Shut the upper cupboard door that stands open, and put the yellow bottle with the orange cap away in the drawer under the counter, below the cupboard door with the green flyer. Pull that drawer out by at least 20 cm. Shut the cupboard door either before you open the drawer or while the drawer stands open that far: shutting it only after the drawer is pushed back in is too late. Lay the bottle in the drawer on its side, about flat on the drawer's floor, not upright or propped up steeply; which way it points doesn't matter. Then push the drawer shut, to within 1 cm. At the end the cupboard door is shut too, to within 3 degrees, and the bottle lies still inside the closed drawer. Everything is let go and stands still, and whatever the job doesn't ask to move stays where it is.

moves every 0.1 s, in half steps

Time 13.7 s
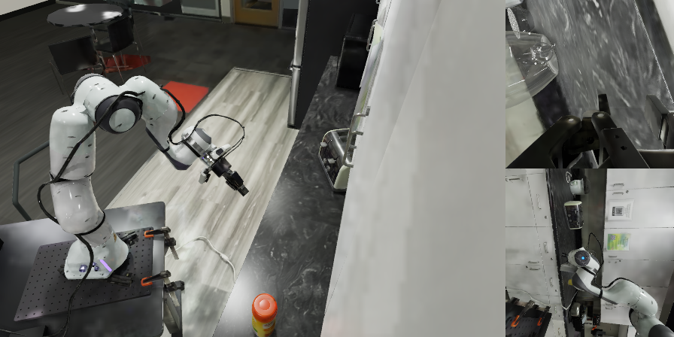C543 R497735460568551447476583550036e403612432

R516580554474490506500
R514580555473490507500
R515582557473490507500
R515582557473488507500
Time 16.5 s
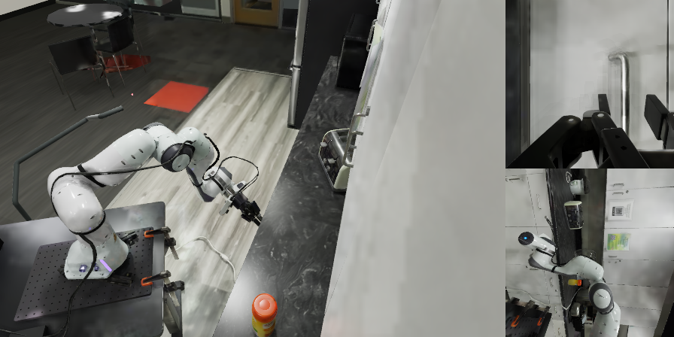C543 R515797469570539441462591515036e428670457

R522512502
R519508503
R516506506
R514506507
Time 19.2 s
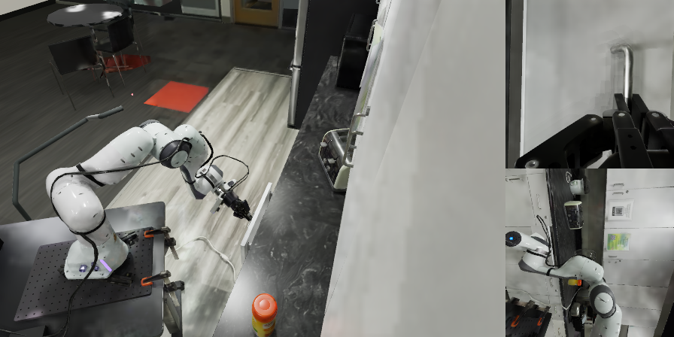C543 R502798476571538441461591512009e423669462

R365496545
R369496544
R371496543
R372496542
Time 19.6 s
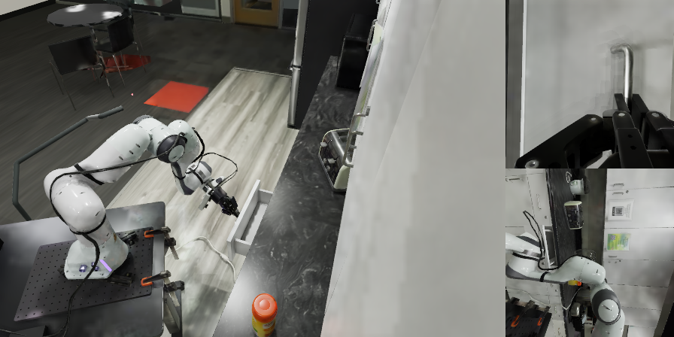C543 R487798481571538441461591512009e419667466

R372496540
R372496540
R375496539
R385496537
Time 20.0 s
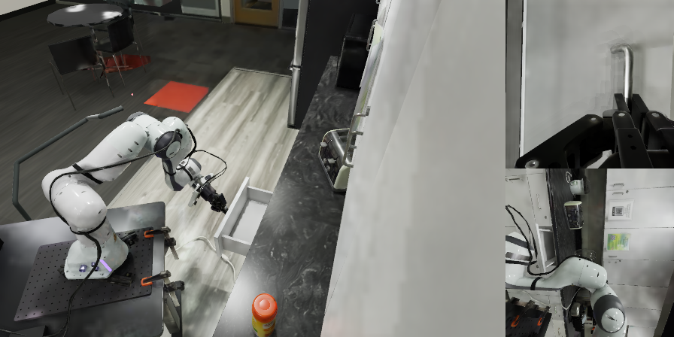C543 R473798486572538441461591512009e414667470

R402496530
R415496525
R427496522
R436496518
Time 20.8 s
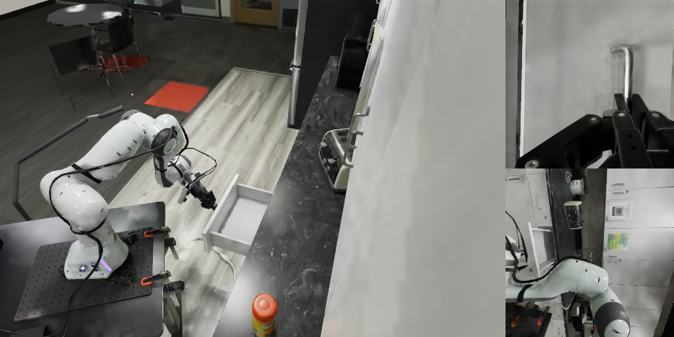C543 R461798490572539442460591512009e409666473

R449496513
R447496513
R453496511
R456496509
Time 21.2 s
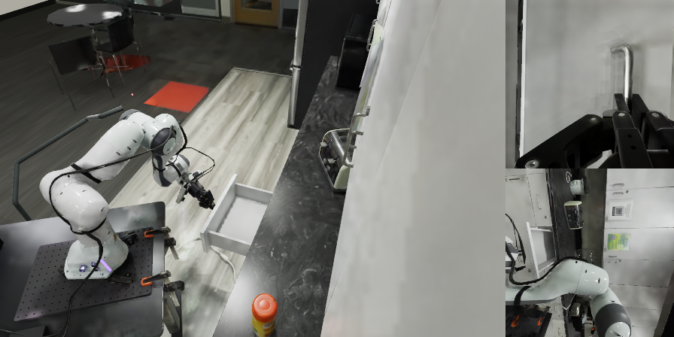C543 R459798491572539442460591512009e408666473

R462496507
R466496506
R467496505
R467496505
R467496505
R467496505
R461476516506504498540
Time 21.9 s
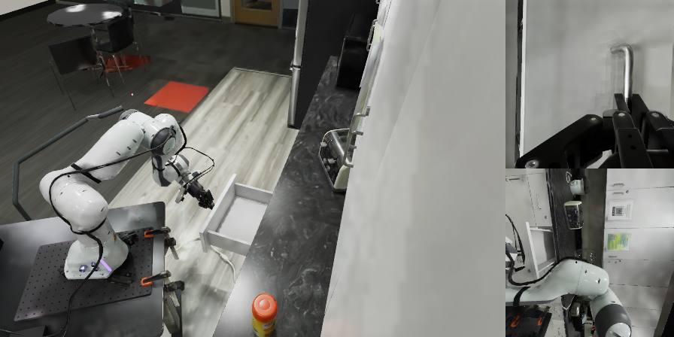C543 R458798491572539442460591512009e408666474

R452456526507506495540
R448416526514514486540
R453378513517520478540
R464340491519528468540
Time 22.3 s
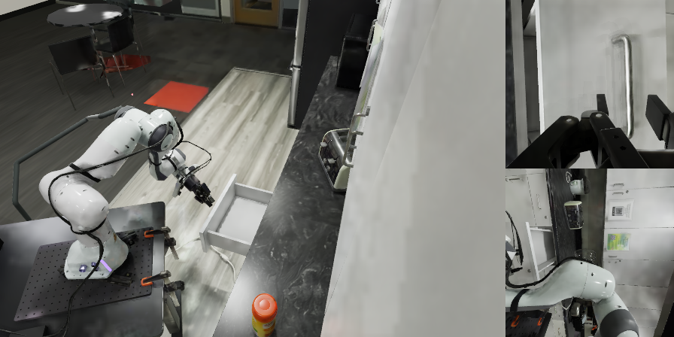C543 R454794497571540442463591518039e406663474

R468318470521532463540
R473356461516524472539
R479362439516524470529
R484366420519528466520
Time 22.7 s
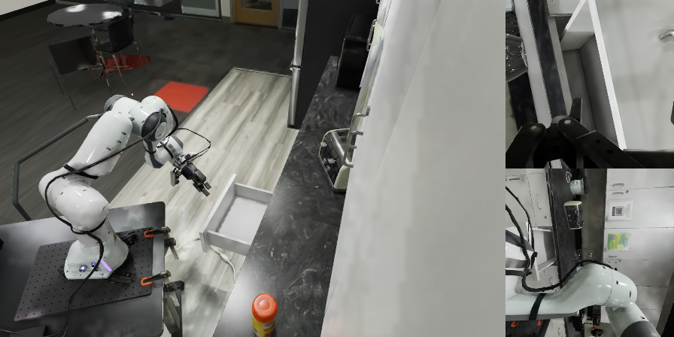C543 R453772497569536437480593532082e403648471

R497374393520532464510
R511382376521532463500
R519400369519530466500
R519416369517528469500
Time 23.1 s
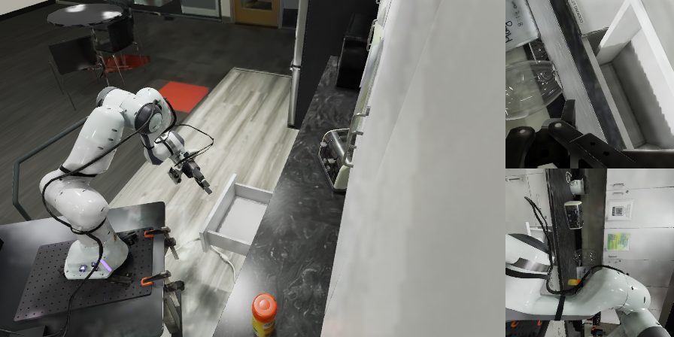C543 R457759484566532432501591542087e402638465

R516430376517526473500
R512438382518524475500
R510440390518522475500
R511440391520522474500
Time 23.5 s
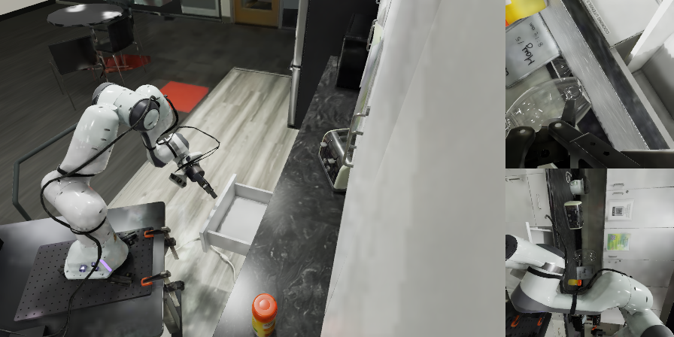C543 R463752470562529427516586548087e403631459

R511440391520522474500
R512440393520522476500
R512442393520520476500
R515442394520520476500
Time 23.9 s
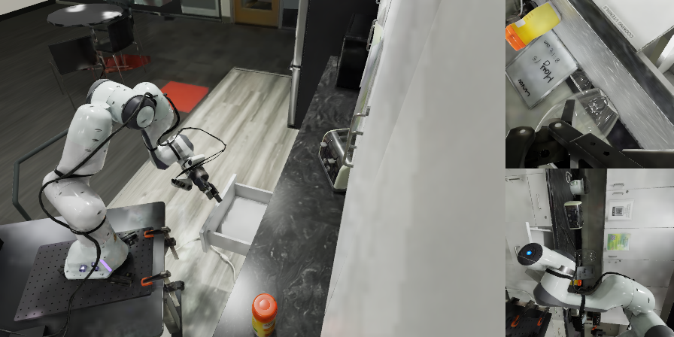C543 R467747459558528424529581552087e403625453

R515446394520520474500
R516448394520518474500
R519456395519518473500
R518460393517518473500
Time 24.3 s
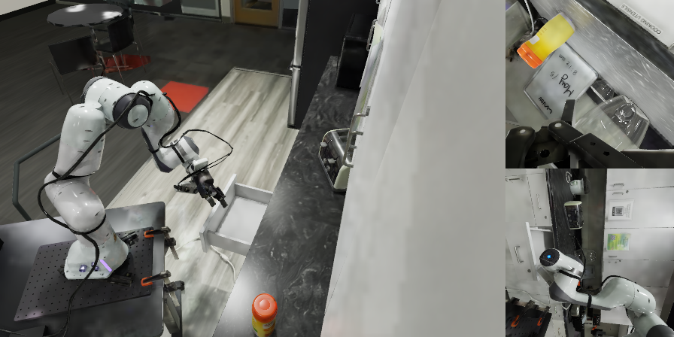C543 R473741444553528420545571554087e403619446

R518468393518518475500
R519472395518518475500
R519476395520518474500
R519478395519518473500
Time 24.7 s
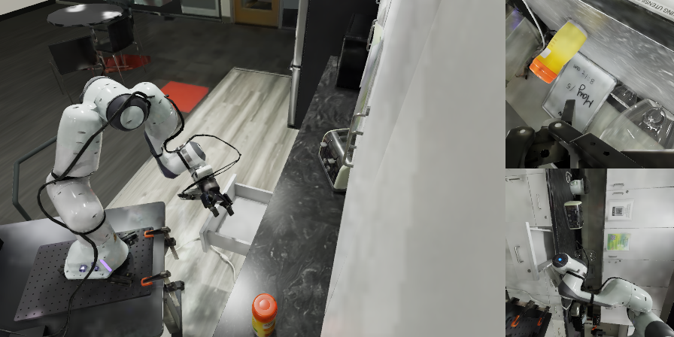C543 R479739430549528417557561555087e404617440

R519480395519518473500
R518482397518518475500
R516484398518518475500
R517484400520518474500
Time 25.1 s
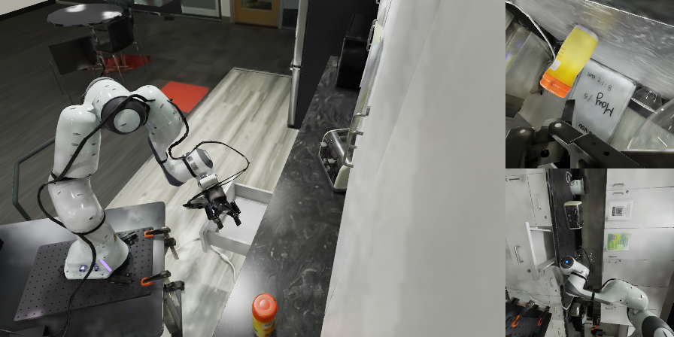C543 R485738416544529415568550553087e406615435

R517484400520518474500
R515484401520518474500
R516484402519518473500
R516484402517518473500
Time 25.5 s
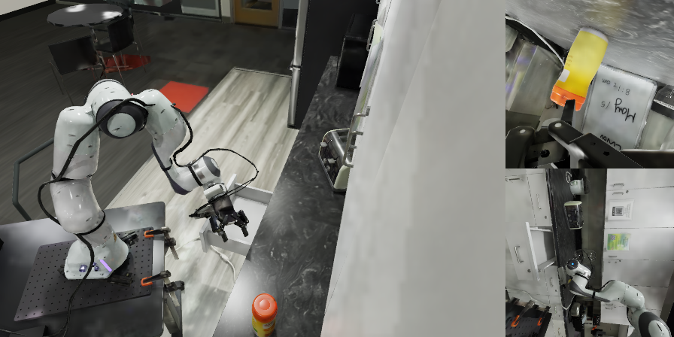C543 R491737402540531414578537550087e408614430

R515484405518518475500
R516486407520518474500
R518486408520520474500
R523486408519520473500
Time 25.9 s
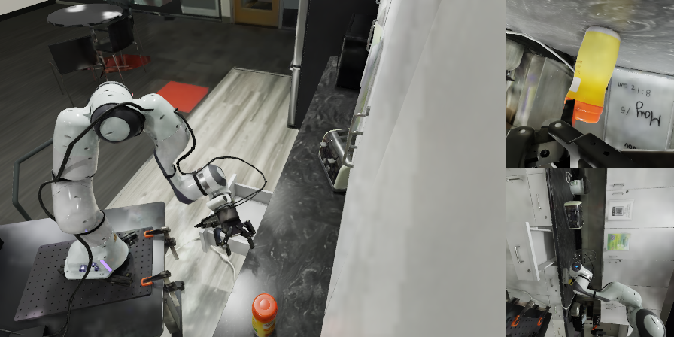C543 R495737390537533413585526546087e410614425

R523486410519520473500
R523488419518518475500
R515490437513514479500
R512492450512512482500
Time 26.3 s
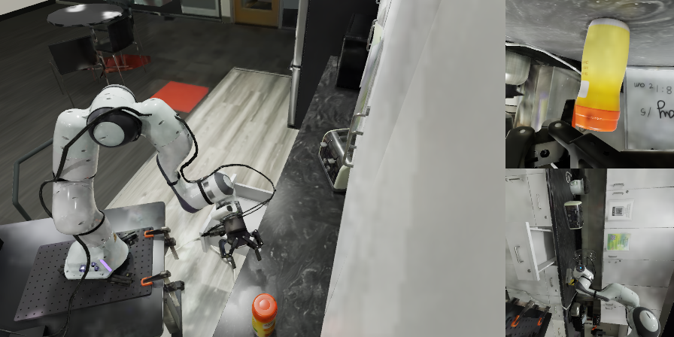C543 R501735376533536413591513539087e412614420

R507494458511510485500
R506496463509510485500
R503496466508508488500
R503498471508508488500
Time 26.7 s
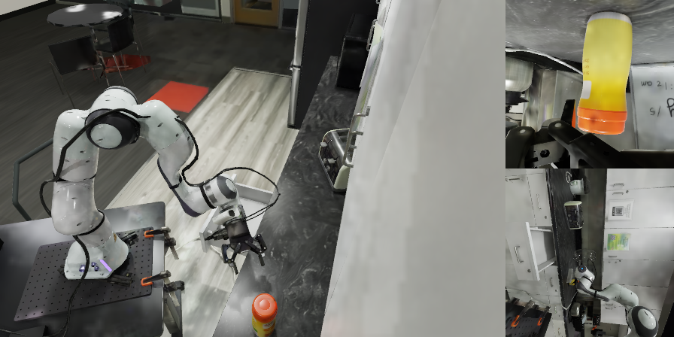C543 R503735371531538413593507536087e412614418

R501500476506506489500
R499500477506506489500
R500500478505506491500
R499502477505506491500
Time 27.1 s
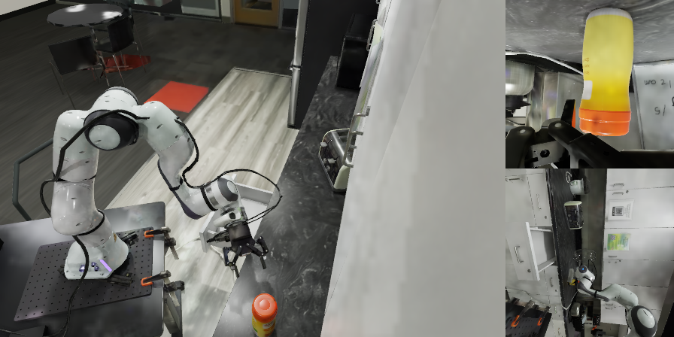C543 R504734368531538413594504535087e413614417

R500502480505506491500
R498502484503504492500
R495504489504504494500
R493504494502504495500
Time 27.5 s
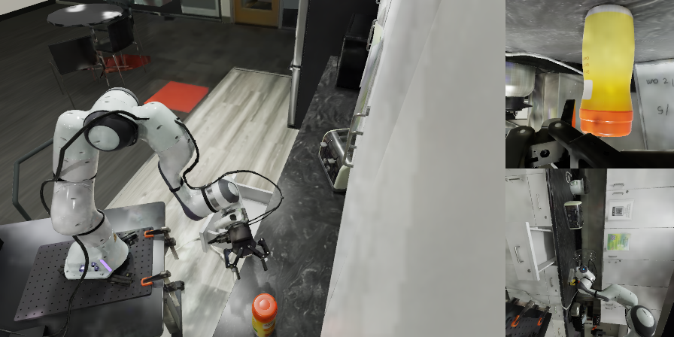C543 R505734367530539413594503534087e413614417

R493504494502504495500
R493504494502504495500
R491504495502504495500
R491502495
R494502496
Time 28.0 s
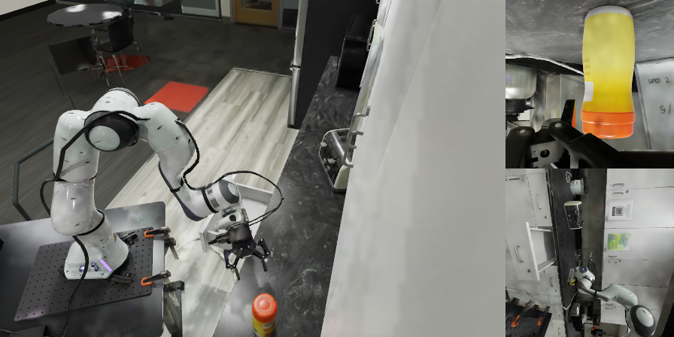C543 R504734366530539413594501533087e413614417

R495500498
R495500498
R496500500
R496500500
R496500500
R496500502
R496500502
hold
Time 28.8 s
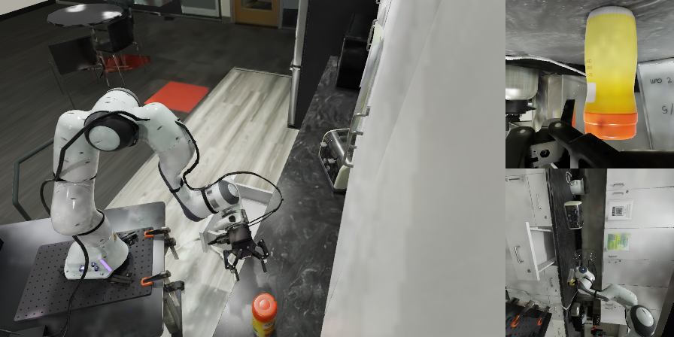C543 R504735366530539413595500532087e413614416

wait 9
R507508475
R516518450
R525528425
R533538406
R541544405
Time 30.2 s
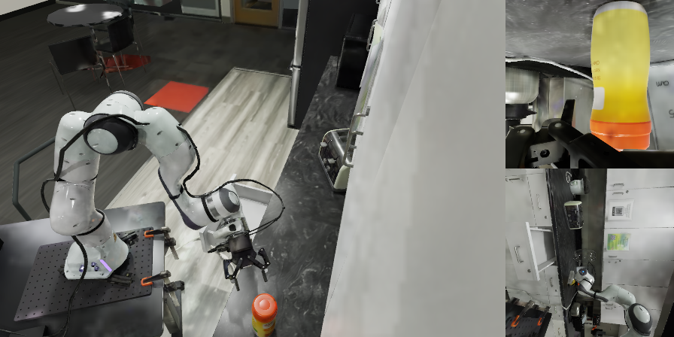C543 R505737357529540413595500532087e415615414

R545544414
R542538439
R538534452
R538530461
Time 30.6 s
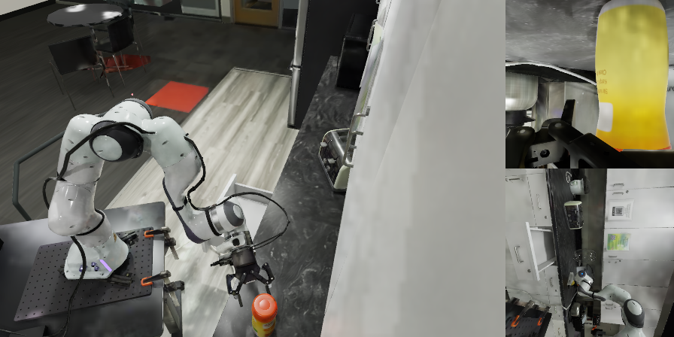C543 R507741347529540413595500531087e420619411

R536526461
R531524465
R529522466
R527520471
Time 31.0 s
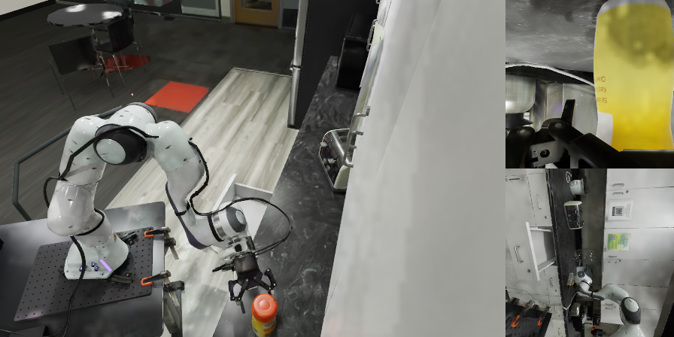C543 R509743343529540413595500531087e422621410

R528520473
R526520474
R525520472
R526518474
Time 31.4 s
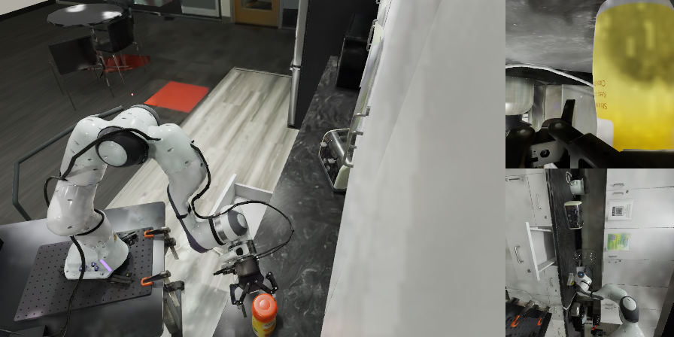C543 R510744341529540413595500531087e424622410

R523516477
R521516483e516518487
R518514486
R517514489
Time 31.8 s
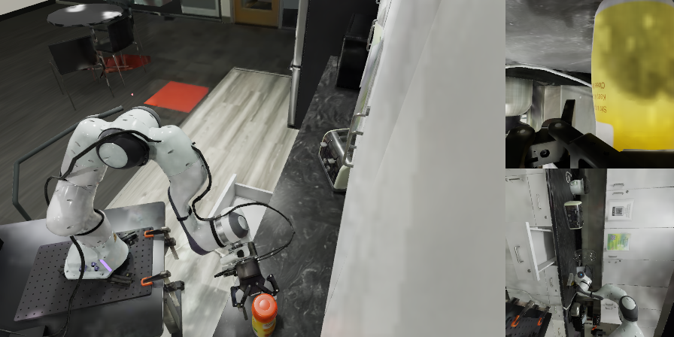C543 R511744340529540413595500532087e424623409

R516512491
R516512491
R514512492
R511508495
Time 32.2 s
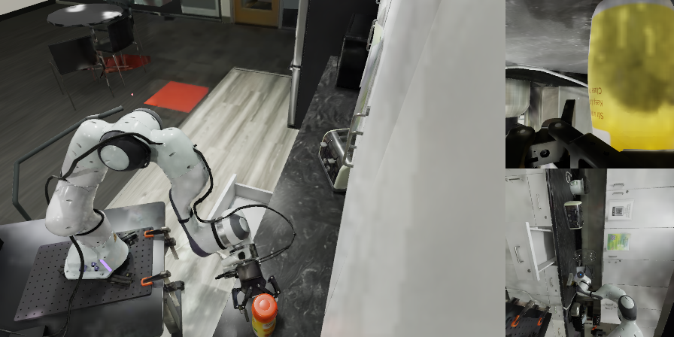C543 R512745339529539413595500532087e425624408

R507504497
hold
R501496502
R498494501
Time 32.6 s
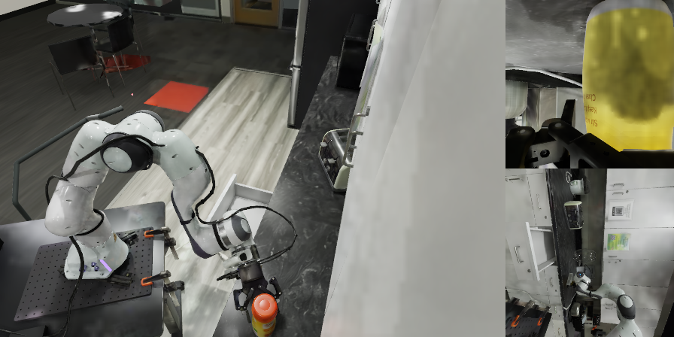C543 R513746338530539413595500532087e426625408

R496494502
R496496500
R496496500
R496496500
R496496502
R496496502
R496498502
R496498502
R496498502
R496498502
R496498502
R496498502
R496498502
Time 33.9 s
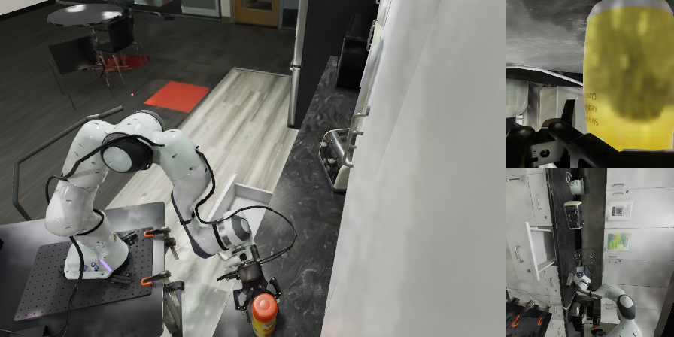C543 R513746338530539413595500532087e426625408

R496498502500500500460
R498496501500498500460
R499498503500498500460
R498498501500500500460
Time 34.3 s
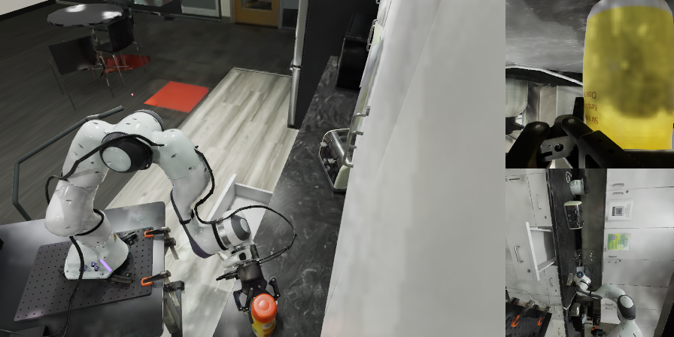C543 R513746338530539413595500533073e426625408

R500498500500500500460
R500498500500500500460
R500498500500500500460
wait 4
R499474509510500502490
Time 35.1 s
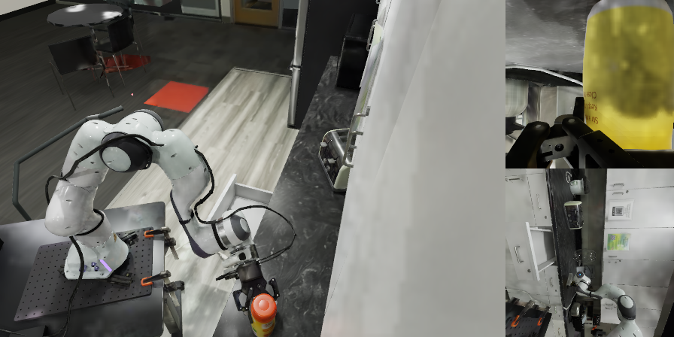C543 R513746339530539413595500533073e425624408

R499450518517502504490
R498428527525502507490
R494410528528502510490
R493424520524502510490
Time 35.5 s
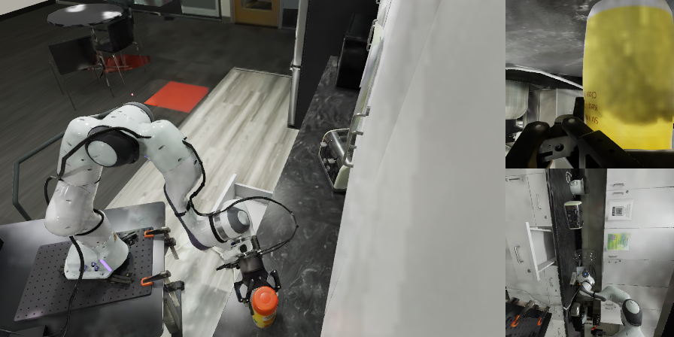C543 R513737343529547416595498532073e419618407

R489446511518500508490
R491474504512500508490
R492496501508500508490
R497504499505500507490
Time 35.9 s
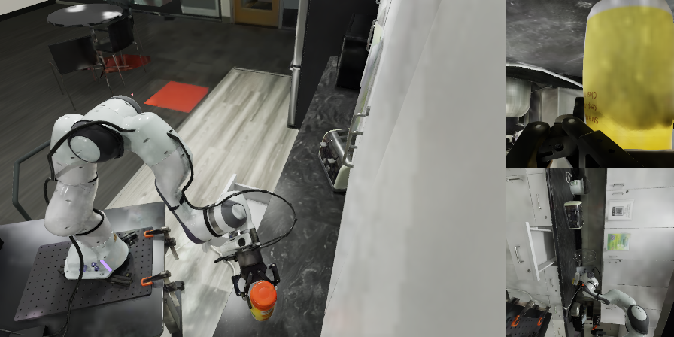C543 R512732344528551419595498532073e413613405

R502504499505500507490
R506502500504500505490
R508500499504500505490
R510498498
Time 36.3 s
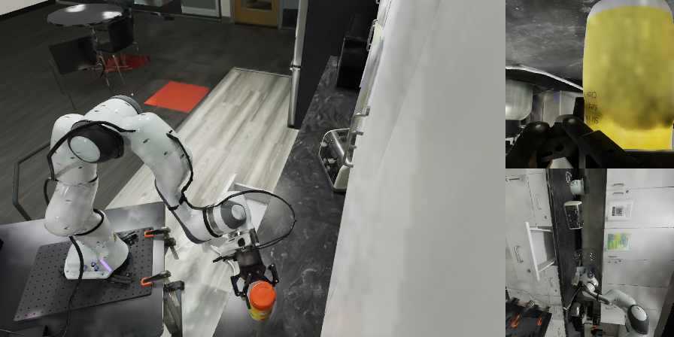C543 R511733344527552419595499531073e413613405

R509496496
R509496496
R506498498
hold
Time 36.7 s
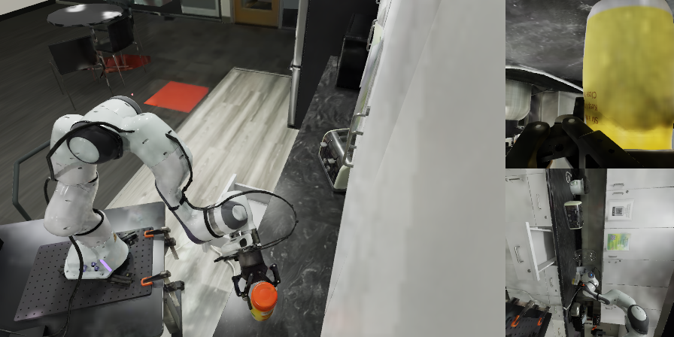C543 R512732343527553420595499532073e413613404

hold
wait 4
R497504529510502502490
R494506559519502505490
R494504585525502507490
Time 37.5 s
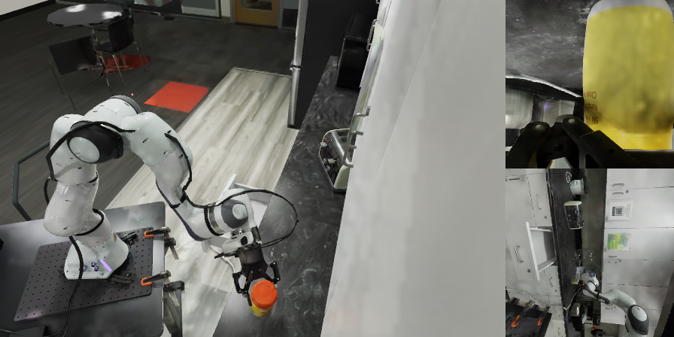C543 R512734346525557422595499530073e413613404

R492496594526500506490
R486494597526500506490
R482494596529500507490
R474498595529502507490
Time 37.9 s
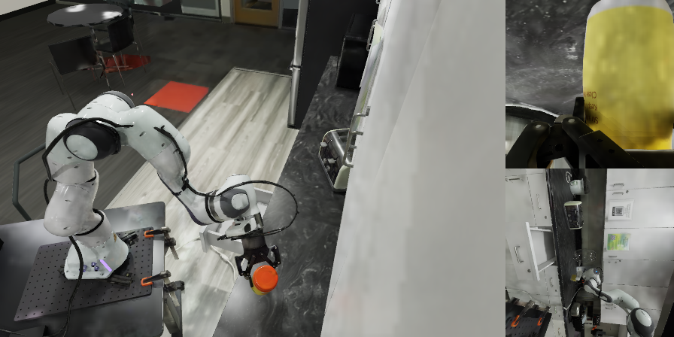C543 R512734363523570432596498529073e410611406

R473500596529502507490
R472500594527502508490
R472502594528502510490
R472502594530502509490
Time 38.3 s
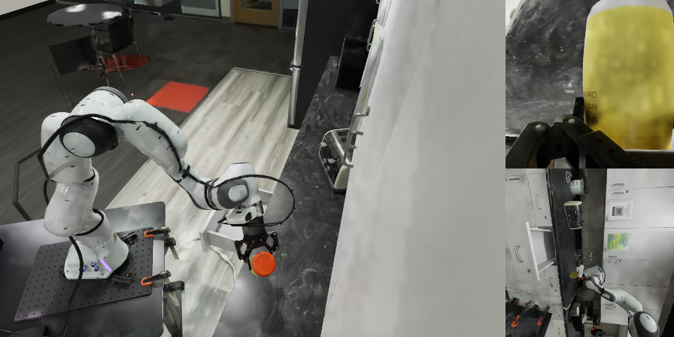C543 R511734379519580443596497528073e407609407

R472502594529502507490
R473502591529502507490
R473502591529502507490
R473504591529502507490
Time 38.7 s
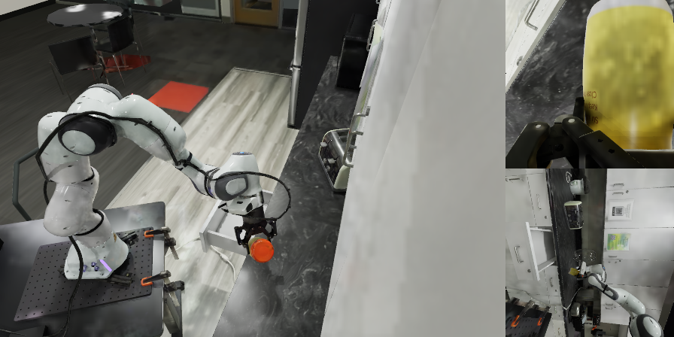C543 R509735394515589457596497527073e405608408

R473504591529502507490
R473504591528504510490
R472504590528504510490
R475504591527504508490
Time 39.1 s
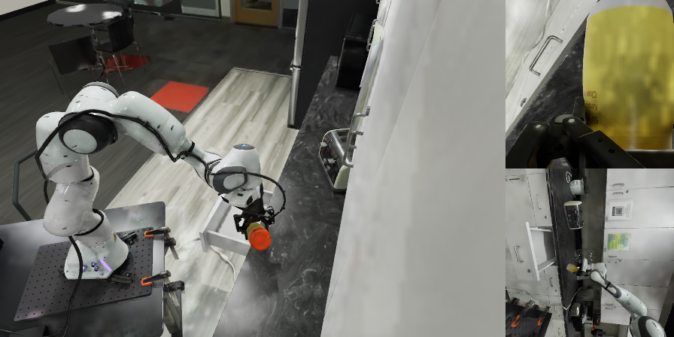C543 R507736409511595471597497525073e404607409

R477504590527504508490
R479504591527504508490
R481504590527504508490
R483504589528504510490
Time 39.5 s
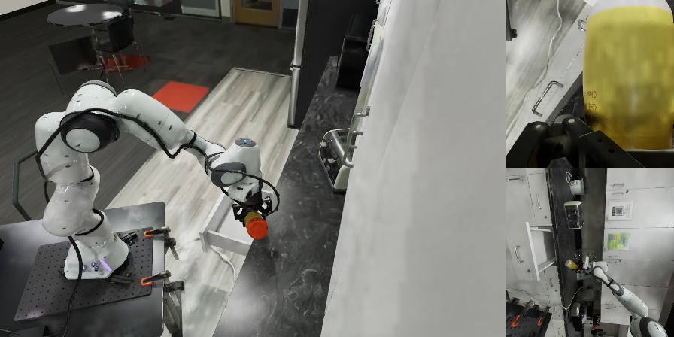C543 R505736424507599486597497524073e404607409

R486506590528504510490
R484510591528506510490
R482516592528506510490
R479524591530506509490
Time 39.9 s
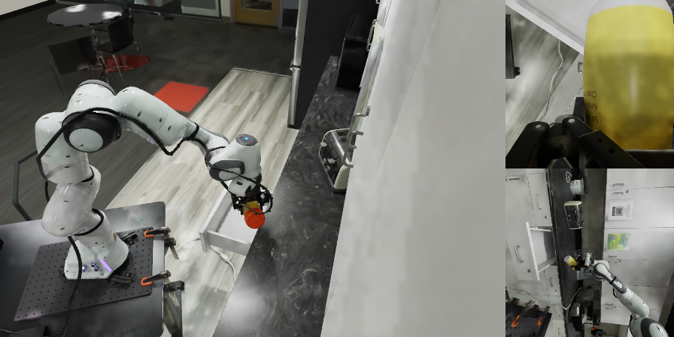C543 R502736438503600501597497523073e404607410

R479532591531506511490
R477538590529506512490
R474542589529506512490
R472542590529506512490
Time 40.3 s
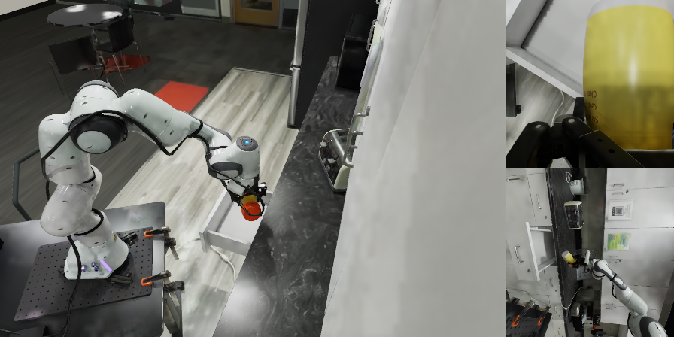C543 R499739452499599517598497521073e406609411

R470542590529506512490
R470544588528506510490e532522510
R469548587526506511490e535524511
R469560582522504510490
